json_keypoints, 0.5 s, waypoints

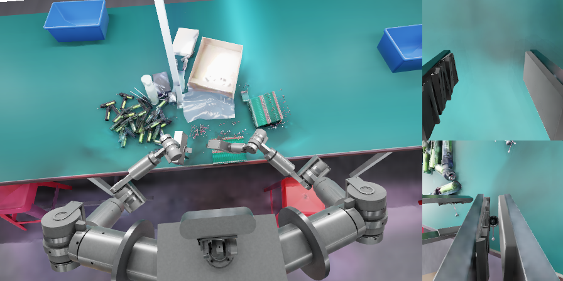R 517 3 113, 41 66 -62, 8 -71 -70, 6. L 510 128 52, 17 -25 -95, -95 20 -22, 42. Camera -105 10 1381, 46 -2 -89, -8 -100 -2
{"right": {"points": [467.4, -76.7, 187.8, 515.7, 12.2, 122.0, 517.8, -6.2, 103.8]}, "left": {"points": [490.0, 157.7, 166.3, 480.7, 134.5, 44.9, 539.9, 122.0, 58.6]}}

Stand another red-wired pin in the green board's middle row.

{"right": {"points": [467.2, -76.8, 187.5, 515.7, 11.3, 121.0, 517.7, -5.4, 104.5]}, "left": {"points": [515.9, 228.4, 169.7, 496.5, 246.9, 48.7, 540.7, 203.2, 50.9]}}
